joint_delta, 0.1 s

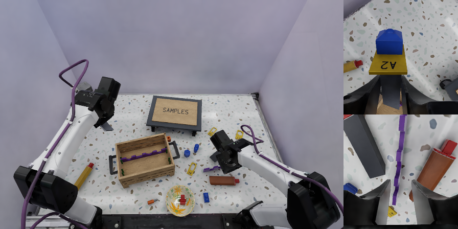R joints 26 77 46 -52 26 97, 231 -240 68, 28 -34 -90, -93 -32 -17, 34. L joints -16 90 96 -70 -40 -56, 350 299 263, 48 53 -70, 76 -65 3, 28. Camera -110 21 871, 62 -2 -78, -2 -100 2

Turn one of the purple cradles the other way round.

R507510520489540538501 L500500500500500500472
